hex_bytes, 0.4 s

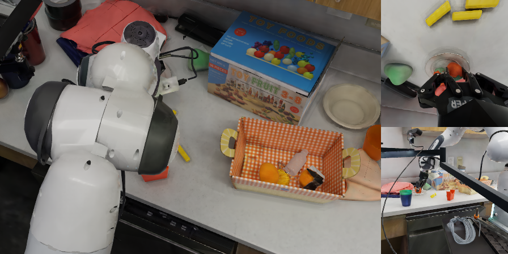R -145 1021 829, -10 92 37, -94 3 -34, 41. Camera 1060, 0 84 55, 100 0 0

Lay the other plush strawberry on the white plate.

8067FF804800800800FDE
